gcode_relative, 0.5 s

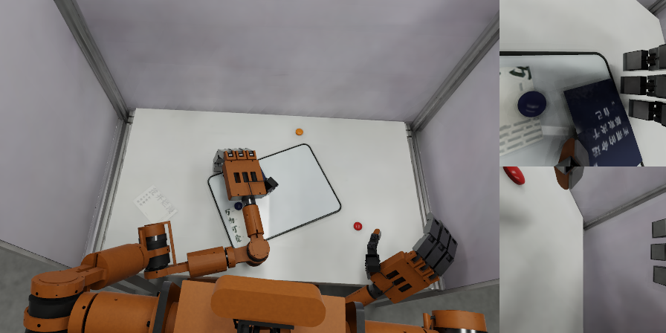R 334 -428 94, 77 0 -63, -1 100 -1, 114, tips -129 -30 147, -226 -162 111, -204 -195 108, -176 -221 95. L 486 75 34, -16 12 -98, 44 90 4, 75, tips -130 51 137, -176 145 122, -142 164 127, -115 188 116. Camera 1 30 1214, 42 2 -91, 10 -99 2

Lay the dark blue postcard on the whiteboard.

T2 G91 G1 X-1.0 Y-26.4 Z-0.5 A0.1 B0.1 C-4.0 S73.5
